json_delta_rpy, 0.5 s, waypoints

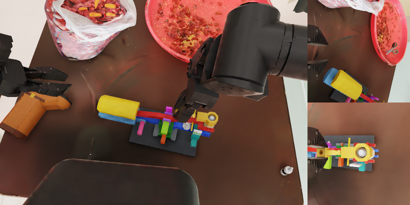R 368 -89 190, 2 26 -96, -100 8 0, 20. L 438 249 178, 37 -65 -67, -87 -50 0, 30. Camera 73 -45 819, 45 4 -89, 9 -100 0

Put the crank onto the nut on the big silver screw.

{"right": {"position": {"x": -1.3, "y": -9.9, "z": 0.0}, "grip": 0.07}, "left": {"position": {"x": 0.0, "y": -0.2, "z": 0.1}, "grip": 0.29}}
